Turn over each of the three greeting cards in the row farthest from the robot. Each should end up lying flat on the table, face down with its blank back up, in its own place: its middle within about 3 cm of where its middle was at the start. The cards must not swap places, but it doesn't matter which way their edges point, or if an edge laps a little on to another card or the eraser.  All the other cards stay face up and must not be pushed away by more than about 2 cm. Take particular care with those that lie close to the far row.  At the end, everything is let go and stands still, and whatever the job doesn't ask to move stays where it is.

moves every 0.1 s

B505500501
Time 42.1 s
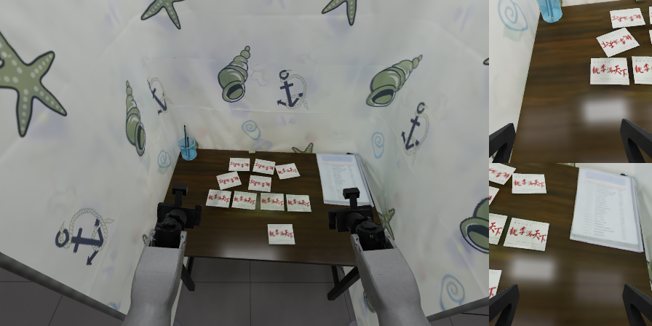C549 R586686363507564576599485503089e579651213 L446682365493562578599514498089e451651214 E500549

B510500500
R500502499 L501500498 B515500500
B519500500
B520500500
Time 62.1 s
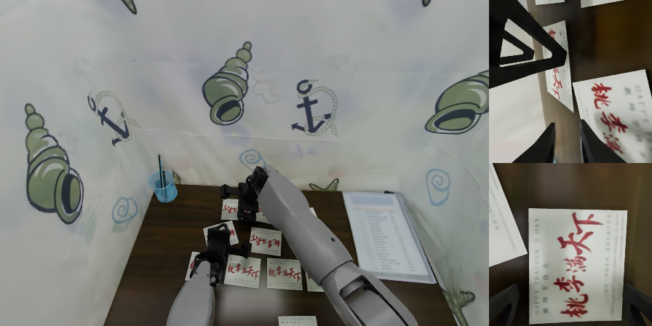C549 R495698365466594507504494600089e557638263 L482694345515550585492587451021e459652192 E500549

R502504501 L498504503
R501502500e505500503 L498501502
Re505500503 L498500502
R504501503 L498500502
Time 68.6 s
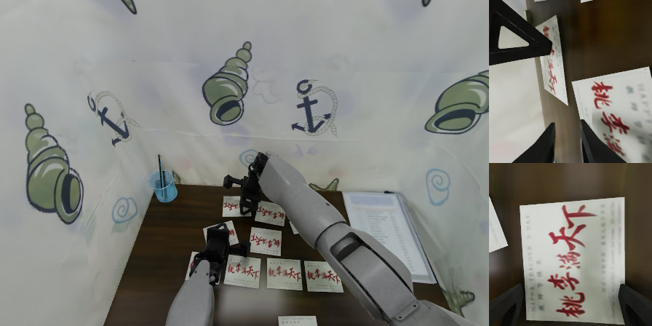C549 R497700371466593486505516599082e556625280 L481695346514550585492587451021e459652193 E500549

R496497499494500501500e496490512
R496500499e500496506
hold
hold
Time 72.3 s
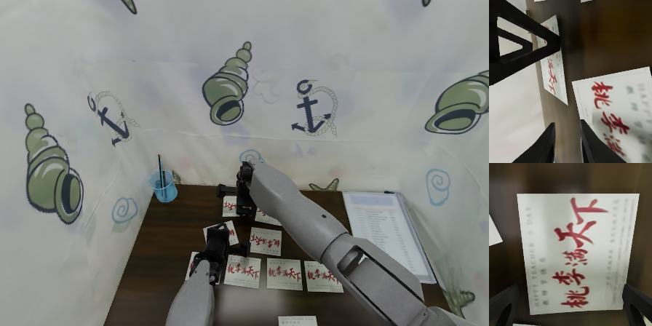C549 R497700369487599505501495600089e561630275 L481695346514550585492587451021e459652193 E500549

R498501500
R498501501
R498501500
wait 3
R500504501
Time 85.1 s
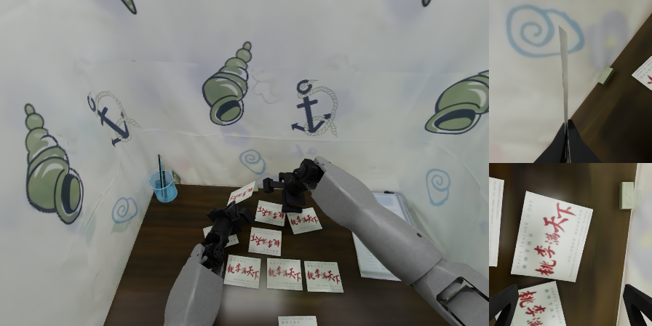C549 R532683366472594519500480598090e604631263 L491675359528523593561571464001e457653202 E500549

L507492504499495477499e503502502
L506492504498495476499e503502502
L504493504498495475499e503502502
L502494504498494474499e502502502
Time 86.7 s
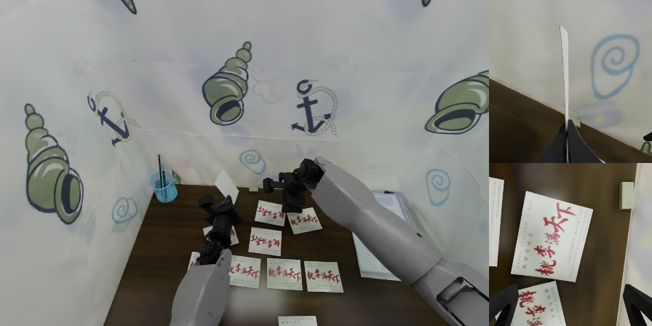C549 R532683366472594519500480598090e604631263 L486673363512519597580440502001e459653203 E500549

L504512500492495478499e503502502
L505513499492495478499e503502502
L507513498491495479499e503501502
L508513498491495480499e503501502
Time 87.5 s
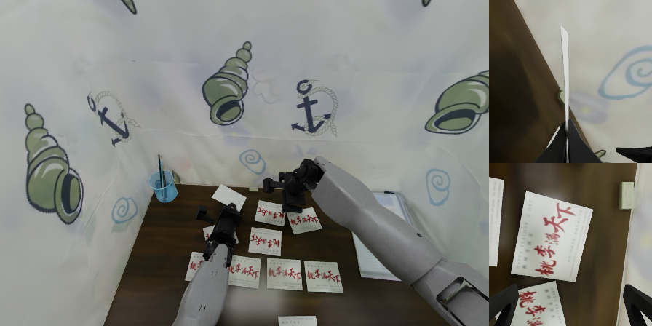C549 R532683366472594519500480598090e604631263 L489682360515534593535411527001e460653204 E500549

L511509498493498485499e502501502
L511508497494498487499e502501501
L510507498495499489499e502501501
L510507498496499490499e502501501
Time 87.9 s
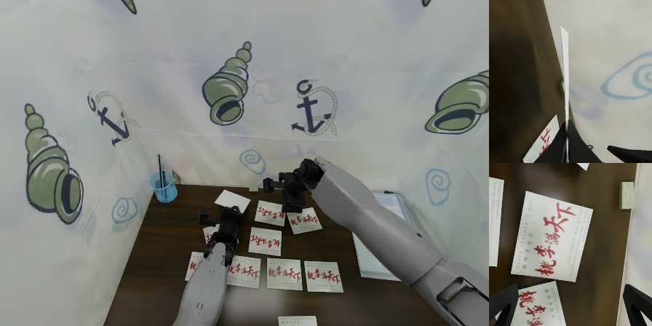C549 R532683366472594519500480598090e604631263 L492684359519538590519408535001e460653204 E500549

L509506498496499491499e502501501
L508505498496499493499e502501501
L506503499497500495499e502501501
L505502500499500497499e502501501
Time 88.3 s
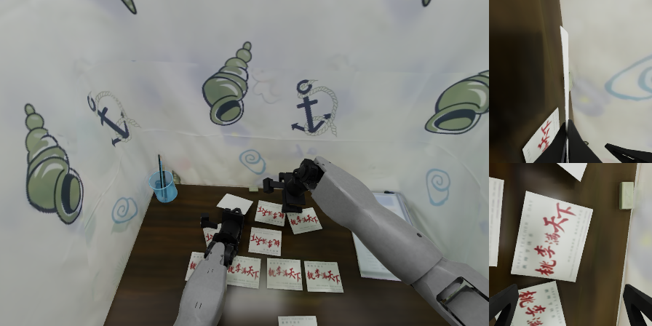C549 R532683366472594519500480598090e604631263 L494686358521541589511409539001e460653204 E500549

L504502501e502501501
L503502501
L503502501
L503501501
L503501500
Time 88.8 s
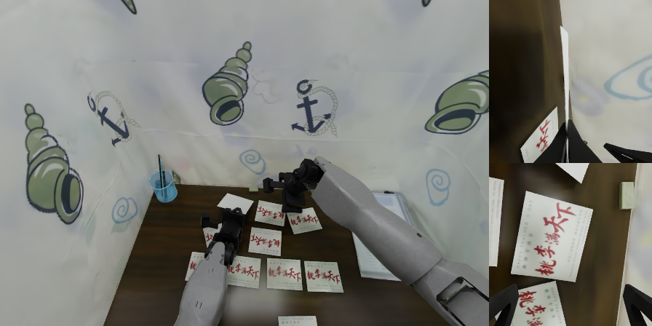C549 R532683366472594519500480598090e604631263 L494686359521541589510409539001e461653204 E500549

L502501500
L501502500
hold
L500502500
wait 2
L501503504498493500499
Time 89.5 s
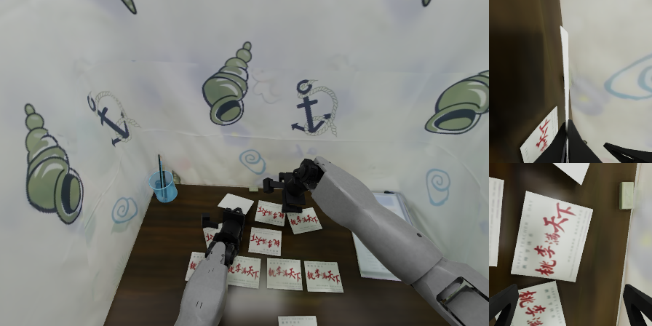C549 R532683366472594519500480598090e604631263 L494686359520541589509409540001e462653205 E500549

L501506508496487500499
L505505511495484500499
L506504513495484499499e520500517
L504504513496483500499e513500520
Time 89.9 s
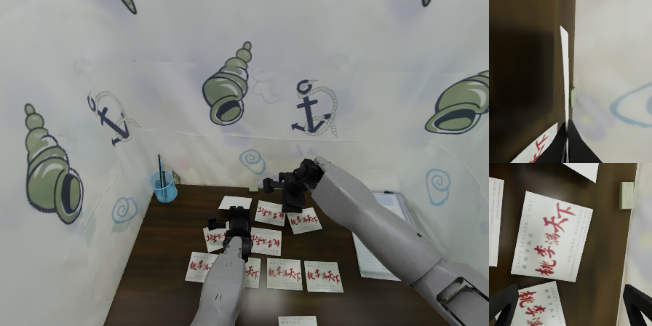C549 R532683366472594519500480598090e604631263 L496688362501547588499412547001e471653208 E500549

L502504513496484501499
L496508509497490501499
L501510504499497499499e493502510
L501509501e482503506
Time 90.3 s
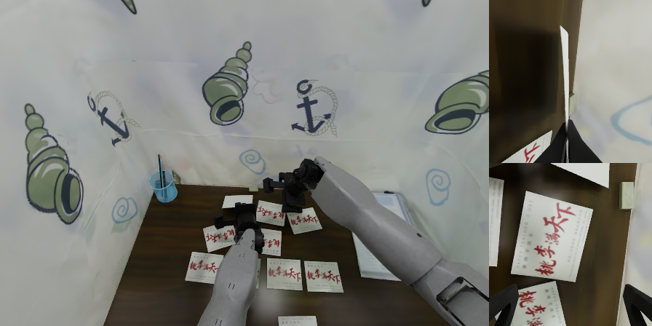C549 R532683366472594519500480598090e604631263 L499690365492550586493413550001e474652214 E500549

L492510499
L489506501500499502514
L495504501500499501511
L498508500500499501517e487502504
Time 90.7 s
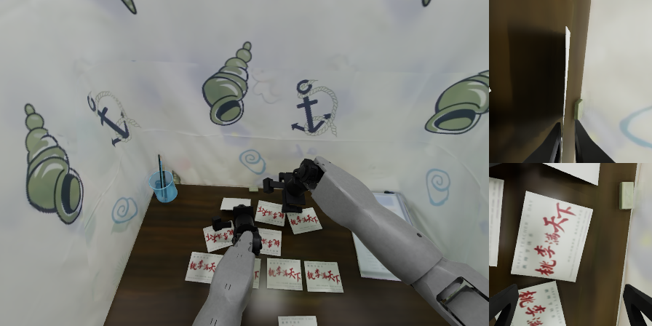C549 R532683366472594519500480598090e604631263 L496693365490551586494414550013e470653215 E500549

L499511498500500500508e485502504
L498514495500501501507
L491515494
L496513488
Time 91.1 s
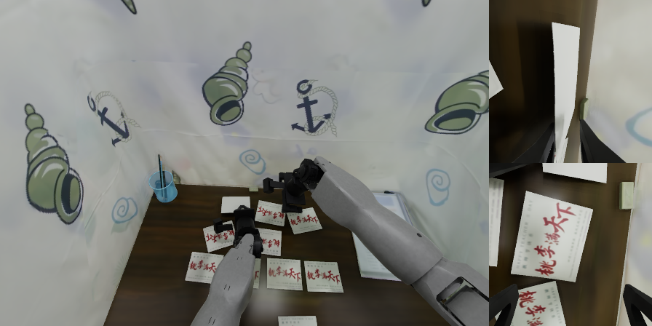C549 R532683366472594519500480598090e604631263 L497696364491550586494413549020e467653215 E500549

L499510483
L500505481e487502486
L500501481e485502486
L502494478501505501500
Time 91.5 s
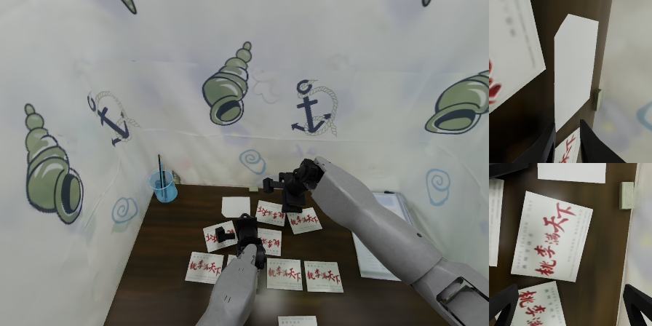C549 R532683366472594519500480598090e604631263 L499697357492551586494414550020e463653210 E500549

L502489476501508501500
L501493481500507501500
L506501485499510501500
L510502489500515500500
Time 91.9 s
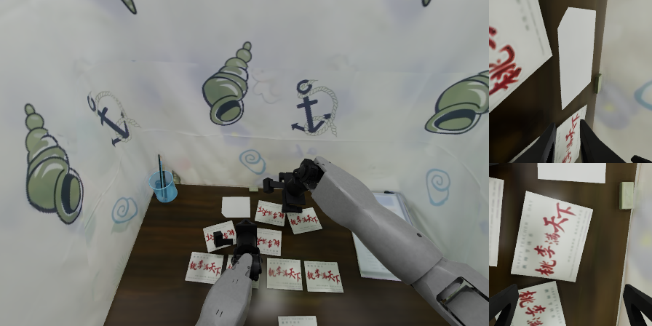C549 R532683366472594519500480598090e604631263 L502695350503551586501414551020e457653204 E500549

L512501489501518500500
L505501491501514501500
L503503491500511502500
L503501495500507501500
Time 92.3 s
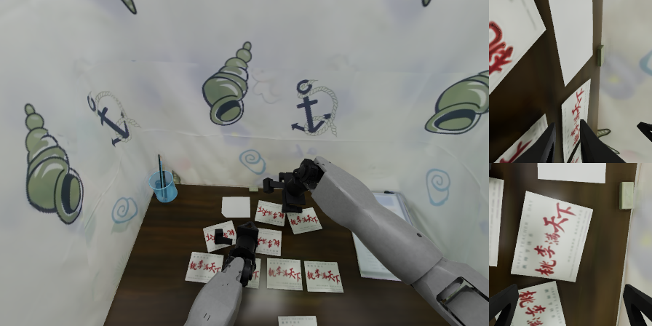C549 R532683366472594519500480598090e604631263 L505695347518550585511413549020e448653204 E500549

L504501496500506500500
L505501496500506500500
L507501494500508500500
L503501495500508501500
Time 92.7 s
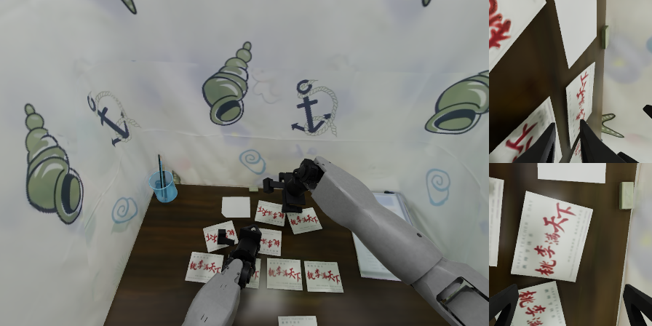C549 R532683366472594519500480598090e604631263 L508695345527551582515414548020e445652204 E500549

L502500496500508501500
L501499499501504500500
hold
hold
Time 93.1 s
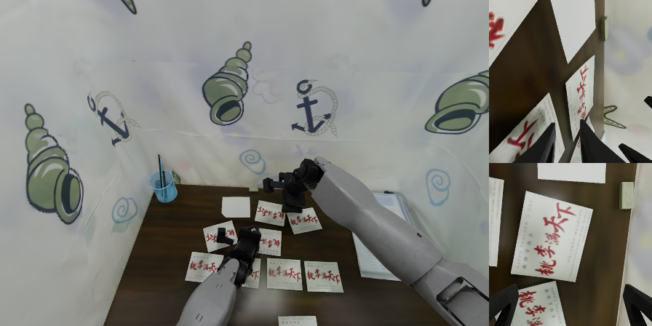C549 R532683366472594519500480598090e604631263 L509695344531550581518414547020e442652204 E500549

hold
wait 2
R499501500e498503499
R496500501501501500500e494506498
R492500501500501501500e487510495
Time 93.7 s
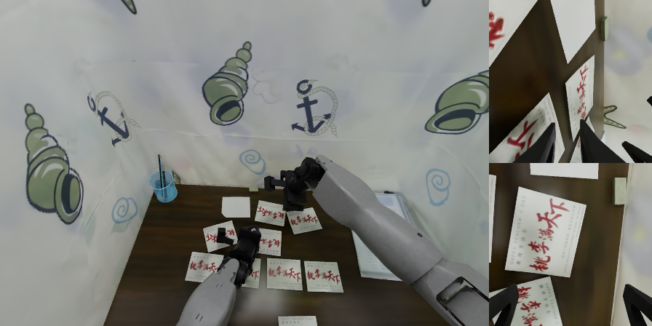C549 R533681367473594521502478598090e603632263 L509695344531550581518414547020e442652204 E500549

R485502497499501502500e479514493
R481503496498502503500e472517490
R482506495498503504500e468519487
R484508494497504504500e465520485
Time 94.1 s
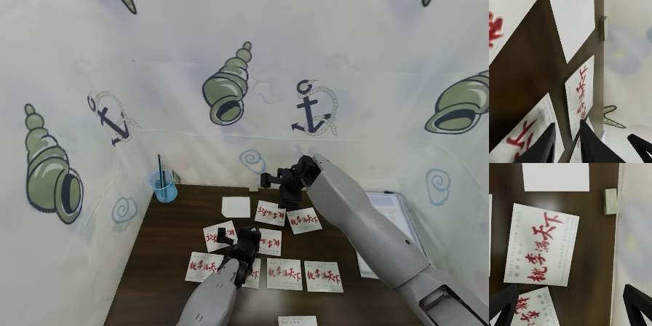C549 R529680368471593522507479598090e593637259 L509695344531550581518413547020e442652204 E500549

R486511490496504503500e463519483
R487514488495504503500e461518482
R488516486494505504500e461517481
R491519484493506504500e462515481
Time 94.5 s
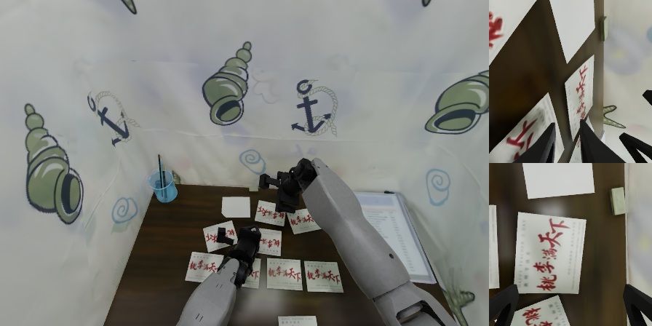C549 R528684366469593519515485598090e580643253 L509695344531550581518413547020e442652204 E500549

R493520483493505503500e465513481
R494520482493504502500e469511482
R495518483494504502500e474508485
R496514486495503502500e481507488
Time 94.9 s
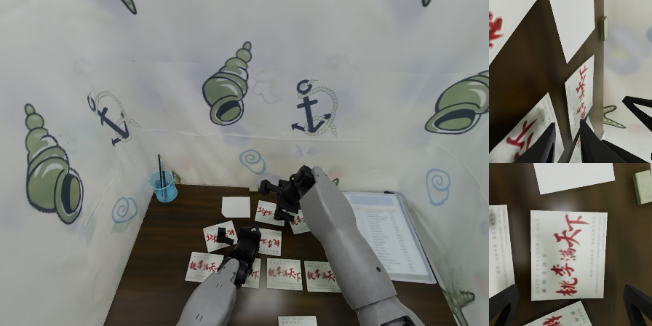C549 R528690361469594514522492597090e569646248 L509695344531550581518413547020e442652204 E500549

R496511490497502501500e488505492
R496506494e494503496
R497503497
R499502499
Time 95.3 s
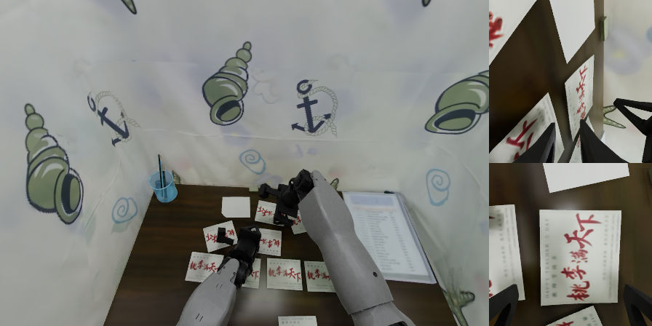C549 R528692359468594513523494597090e567647246 L509695344531550581518413547020e442652204 E500549

hold
R499501499
R499501499
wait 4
R498507503
R497512505
R497514505
R497510505
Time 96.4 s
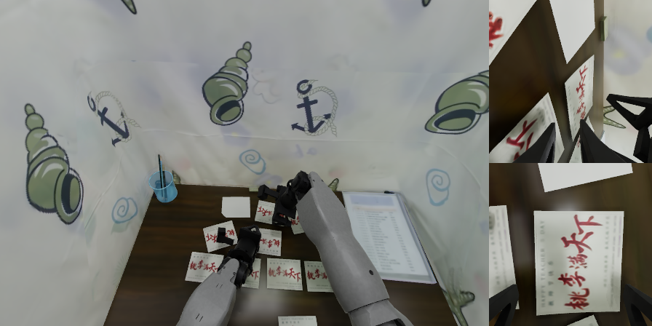C549 R527695360469594512523495597090e566646247 L509695344531550581518413547020e442652204 E500549

R498507505
R498504503e506499505
R498505502e507500504
R502508502
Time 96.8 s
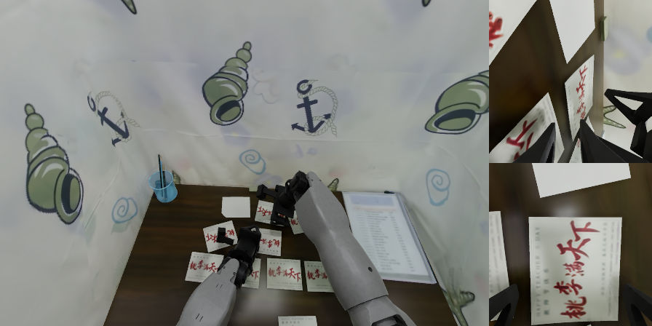C549 R526697361468594513523494597090e566646248 L509695344531550581518413547020e442652204 E500549

R503510501
R501508499
R500505499
R500503500
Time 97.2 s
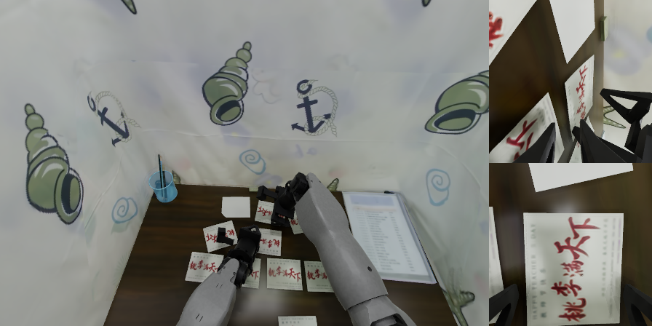C549 R526698361468594513523494597090e566646248 L509695344531550581518413547020e442652204 E500549

R500502500
R500502500
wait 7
R499505500
R499508500
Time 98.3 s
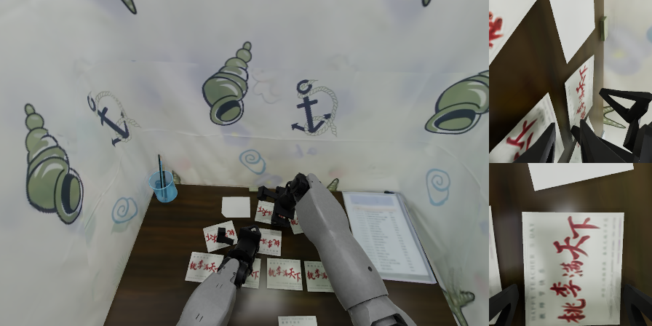C549 R527699361468594513523494597090e566646248 L509695344531550581518413547020e442652204 E500549

R499510499
R499508500
R499506501
R499507502
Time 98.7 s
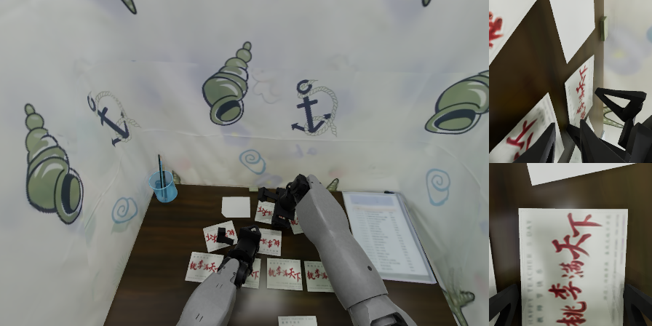C549 R527701362468594512523495597090e566646249 L509695344531550581518413547020e442652204 E500549

R499507504
R500506505
R501503507e504499505
R501501507e505499505
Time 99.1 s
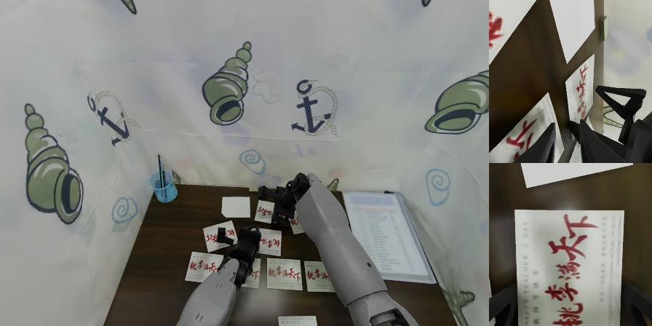C549 R527701363467594512523495597090e566645250 L509695344531550581518413547020e442652204 E500549

R500500500500500500500 B500500500
R500500500
hold
hold
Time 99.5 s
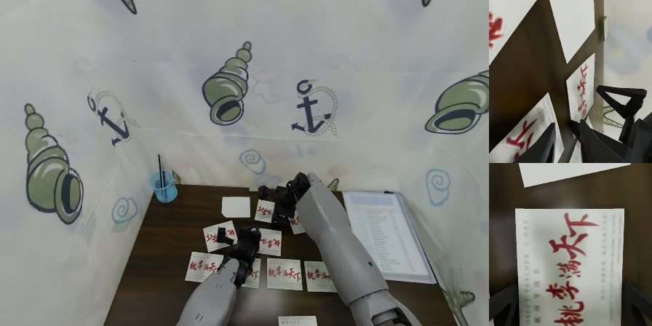C549 R527701363467594512523495597090e567645251 L509695344531550581518413547020e442652204 E500549

hold
R500501498501501500500
R500501497
R500502499
R501504502
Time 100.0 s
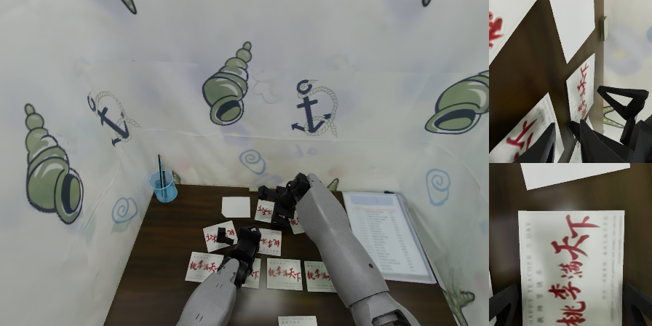C549 R527701363467594513523495597090e567645250 L509695344531550581518413547020e442652204 E500549

R502503503
R501502503
R500502501
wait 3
R500503501499500499500
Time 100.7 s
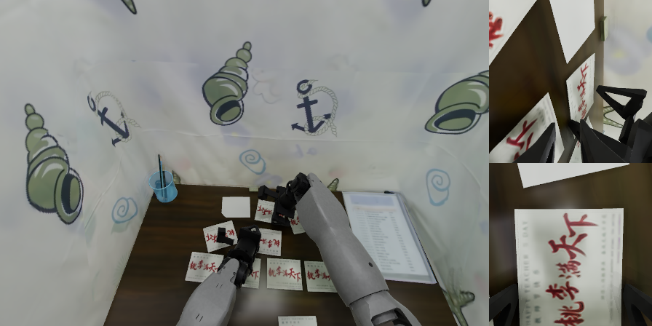C549 R527701363467594513524495597090e567645250 L509695344531550581518413547020e442652204 E500549

R500505501497500500500
R501505502496500500500
R501506502497501500500
R501505502497501500500
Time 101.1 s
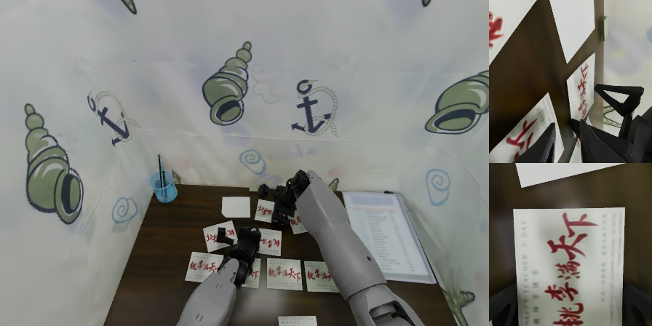C549 R527702364467594508523500597090e567644253 L509695344531550581518413547020e442652204 E500549

R500504501
R500503501497500501500
R499502501497500501500
R499502500497500501500
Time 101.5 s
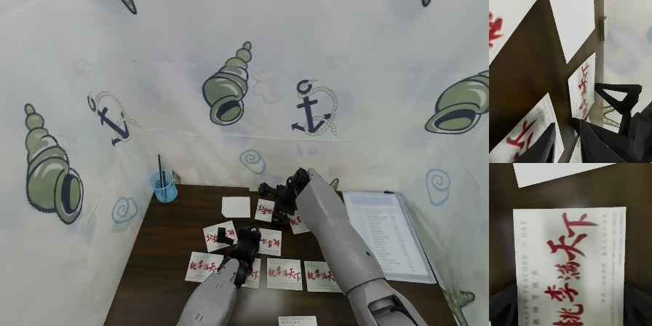C549 R527702364466594505523503597090e567642256 L509695344531550581518413547020e442652204 E500549

R499500500497500500500
R500499499496500501492
R499499499495500501492
R499498499493500501493e506495512
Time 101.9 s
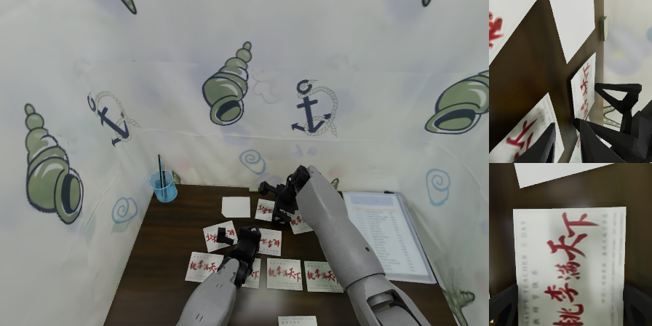C549 R527701364465594501523508597089e567641258 L509695344531550581518413547020e442652204 E500549

R499496499492501502494e506493515
R501495501491500502494
R502495502491500502504
R501497502495500501500
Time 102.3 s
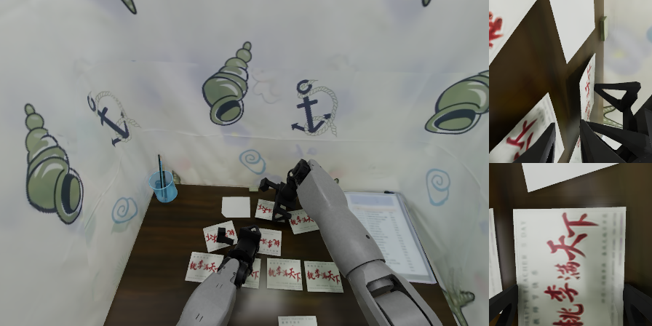C549 R527700364463592490523519595089e568638264 L509695344531550581518413547020e442652204 E500549

R500498501
hold
R499502498
R498502498
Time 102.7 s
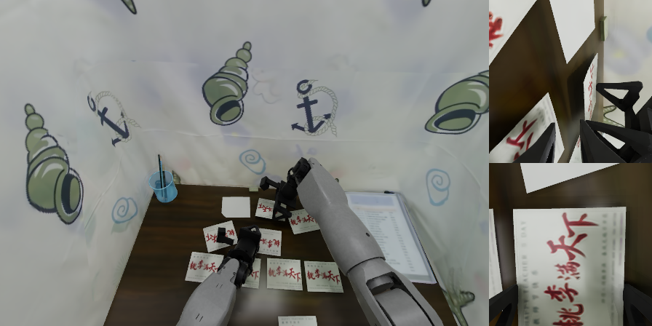C549 R527699365463592490523519595089e568638264 L509695344531550581518413547020e443652205 E500549

R498501499
hold
R500500500 L503504508
L506506516
L508507523500501501500
L510505524
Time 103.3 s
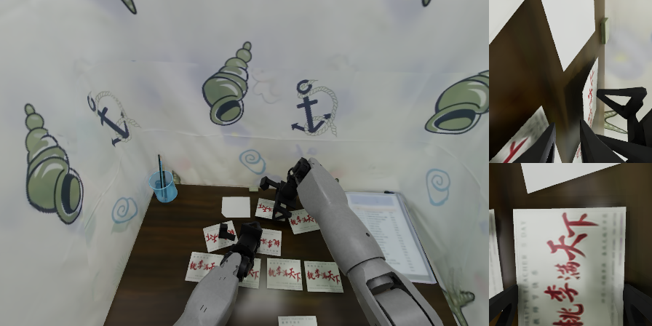C549 R527699365462592490523520595089e568638264 L510696350531550581519414547020e445652209 E500549

L509505523
Re508500502 L509507521
Re509500503 L510506519
R504502501 L510503518
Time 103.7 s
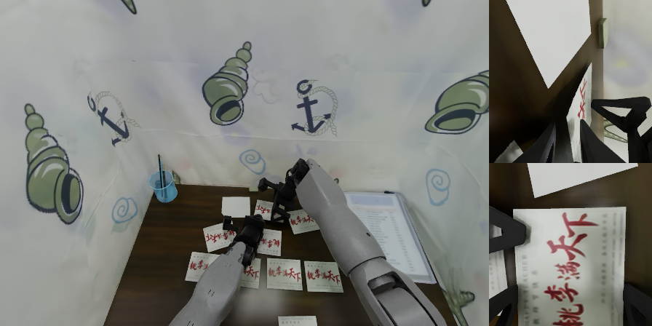C549 R526699364462592489522521595089e569638265 L513698357531551581519414547021e449653217 E500549

R503500502500501500514 L508501514
R500500501 L506500511
R499499500 L503497506500500500492
R499498500e509500502 L502494502499500500492
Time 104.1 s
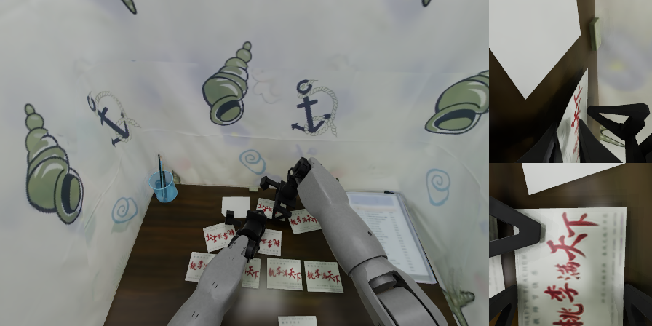C549 R527699364462592489523521595090e570637265 L514698361531551581519414547015e451653220 E500549

R500499499e511500501 L502490501499500500490
R502499499 L502486503
R501499499 L502486504501500500491
R501500500 L502486505501500500493
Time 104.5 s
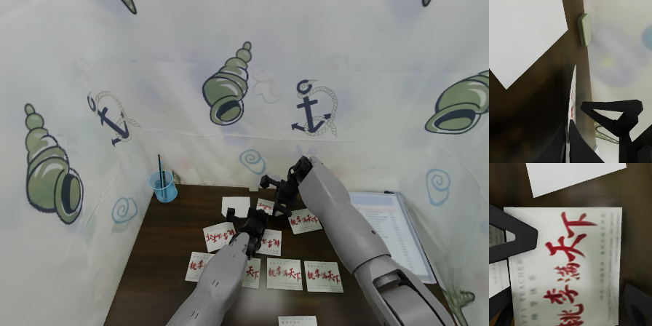C549 R527697364461592489523521595090e573637265 L516692362531551580519414547002e451653221 E500549

R501490498504500499500 L501491504
R502479496507500498500 L499497501
R510473492509500498500e530509482 L499497500
R518474490509500497500e536508481 L499496500
